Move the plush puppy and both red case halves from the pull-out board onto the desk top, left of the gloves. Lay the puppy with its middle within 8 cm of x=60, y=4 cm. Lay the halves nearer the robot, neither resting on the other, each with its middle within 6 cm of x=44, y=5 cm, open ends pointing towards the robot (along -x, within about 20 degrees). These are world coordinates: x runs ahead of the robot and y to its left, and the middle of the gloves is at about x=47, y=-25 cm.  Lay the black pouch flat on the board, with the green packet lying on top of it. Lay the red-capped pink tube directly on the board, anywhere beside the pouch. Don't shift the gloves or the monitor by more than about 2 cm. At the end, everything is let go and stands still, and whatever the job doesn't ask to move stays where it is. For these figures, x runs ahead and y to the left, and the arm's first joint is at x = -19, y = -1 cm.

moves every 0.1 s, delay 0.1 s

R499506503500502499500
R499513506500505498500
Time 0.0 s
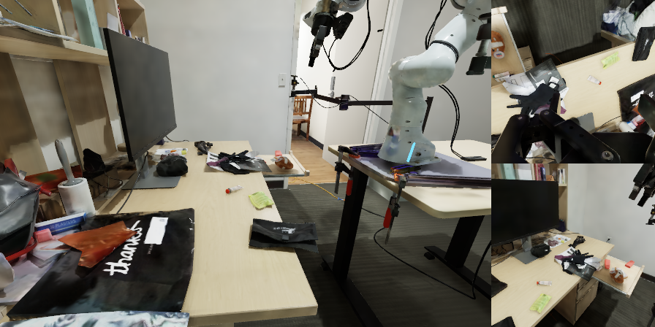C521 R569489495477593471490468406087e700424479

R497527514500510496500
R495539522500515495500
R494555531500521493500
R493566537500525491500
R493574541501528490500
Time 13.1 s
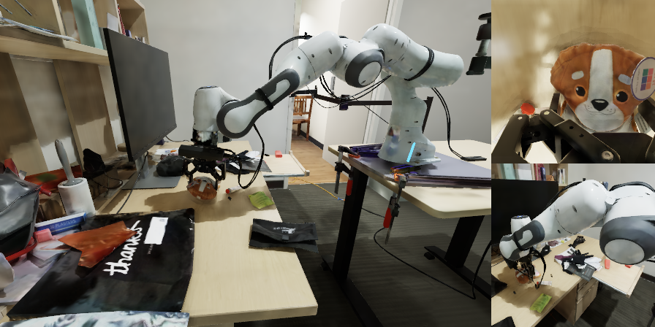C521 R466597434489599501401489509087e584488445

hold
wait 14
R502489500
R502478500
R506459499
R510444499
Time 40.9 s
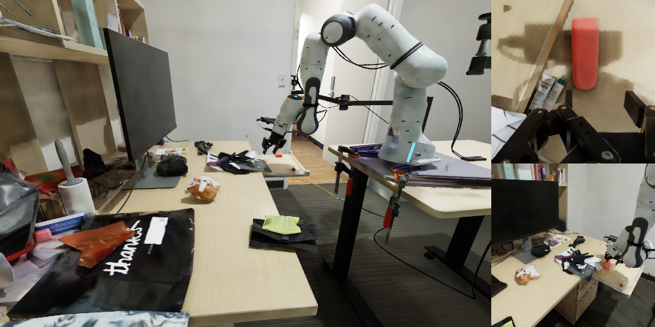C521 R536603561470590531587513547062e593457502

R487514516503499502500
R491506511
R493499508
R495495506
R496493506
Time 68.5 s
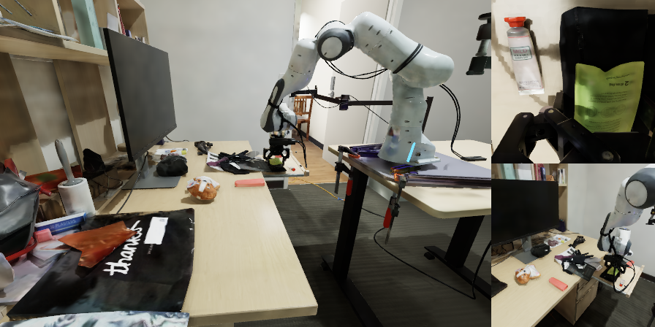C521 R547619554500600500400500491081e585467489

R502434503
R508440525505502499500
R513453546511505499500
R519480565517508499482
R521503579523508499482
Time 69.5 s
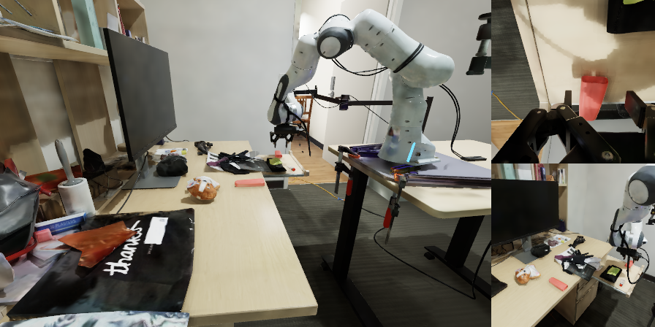C521 R559602591502594534400502501063e586465491

R491531542512503502500
R488525527508502502500
R486518518505501503500
R486513511503501503500
R487509509503501503500
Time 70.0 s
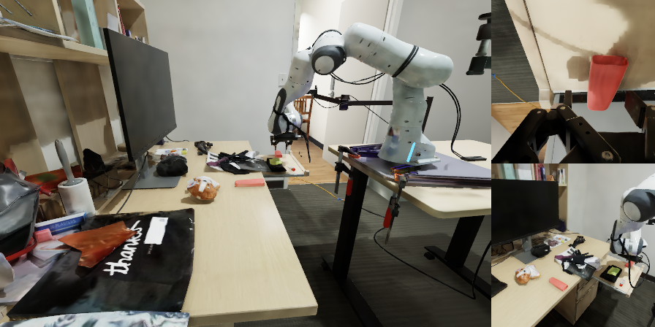C521 R560608601504590543400503503063e583477494

R488508508502501503500
R489508507502501503500
R491508506502501502500
R495507505
R497505503
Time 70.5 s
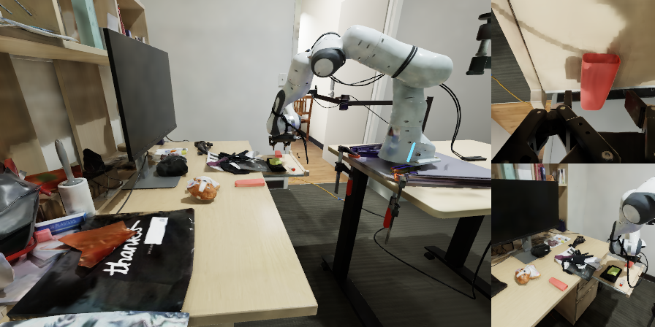C521 R558610603503589545400501504063e583479495

R499502501
hold
R500498499
R500497499
R500497499
R501497499
R501497499
R501497499
R501497499
R501497499
R501503503499501500500
R501510507499502500500
R501516510
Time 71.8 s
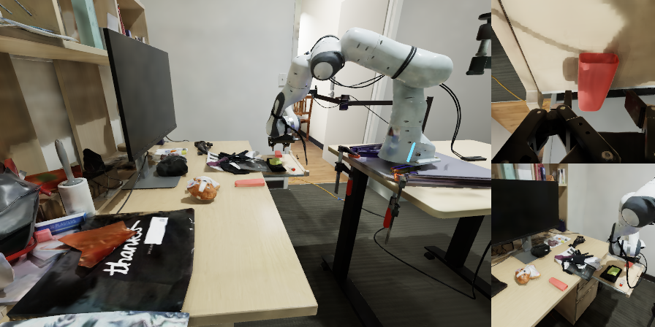C521 R557611604502589546400500505063e582482495

R501523511
R500526509
R500527507
R499521504
R498516503
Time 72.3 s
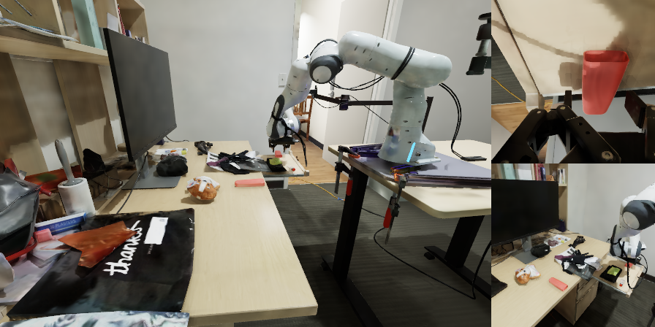C521 R558615607503589546400500506063e583485498

R497512501
R497510501
R497510500
R498510500
R499510500499500499460
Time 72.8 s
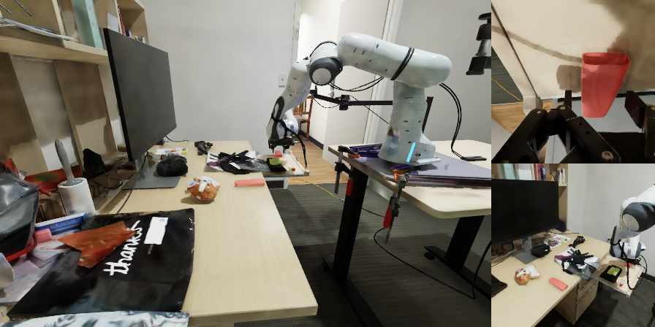C521 R558616608503589546400500506063e583487499

R500508500499500499460
R500504501500500500460
R500501501500500500460
R500499501500500500460
R500499500500500500461
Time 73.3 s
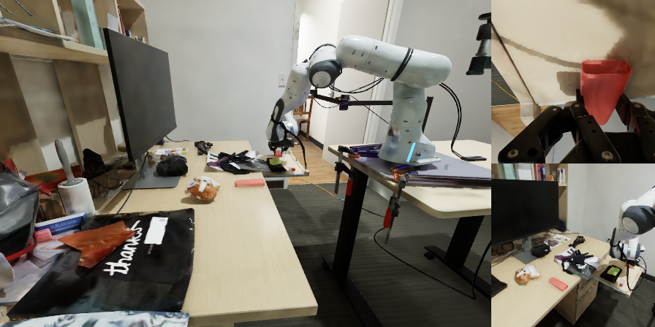C521 R558619608503589545400500506039e582489499

R500499499500500500461
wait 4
R500489494
R500479489
R500466482
R501455476
R504455475
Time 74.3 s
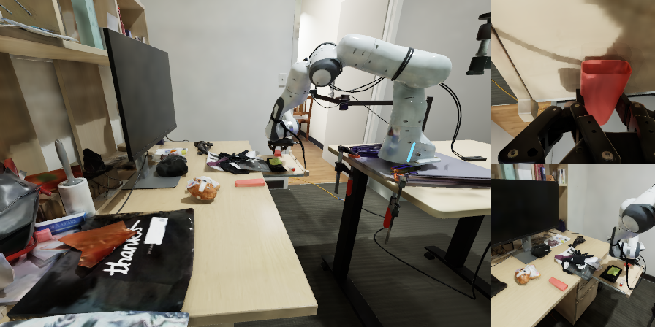C521 R556615607502589546400499506039e582487498

R507459475
R510471479
R512482484
R512489489
R511492492
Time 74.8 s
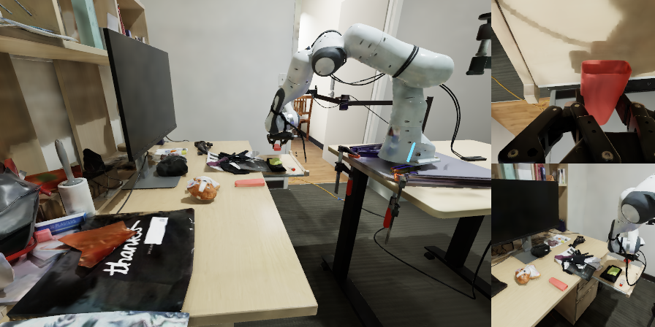C521 R554606602501589546400499506039e582478492

R510492493
R508492493
R506492494
R503494495
R501496497
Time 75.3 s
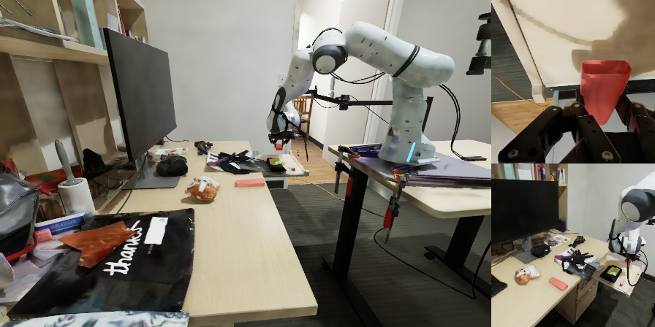C521 R557604601503589546400500506039e582476491

R501499499
hold
R500501502
R499501502
R499501502
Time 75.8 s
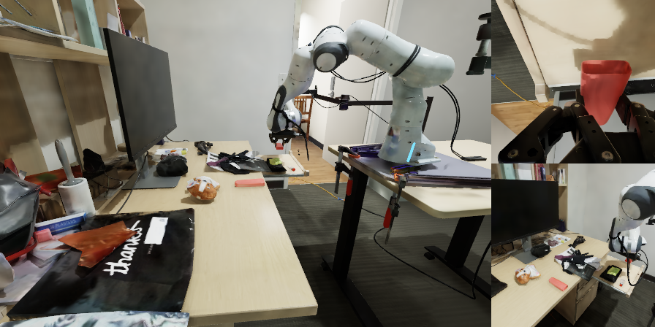C521 R557603600503589545400500506039e583474490

R499501502
R499501502
R499501502
R499501502
R499501502
R496499494499497500490
R494496486498495500490
R489491468495490500490
R485485451493485500490
R481476432491479501490
R479469420491476502490
R480464412491473503490
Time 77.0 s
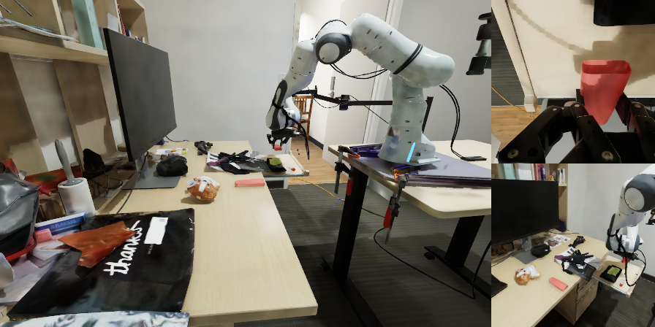C521 R551602588498592539400500493039e585467489

R481462409491472503490
R484461410492471504490
R485461413493471504490
R487462416494471505490
R487462419495471506490
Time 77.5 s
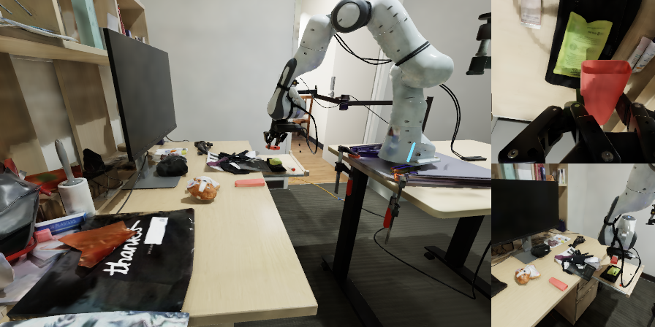C521 R540592555483595524408493461039e596447487

R488463420496472507490
R488463422497472507490
R488465423499472508490
R488467424500472508490
R487472424501473509490
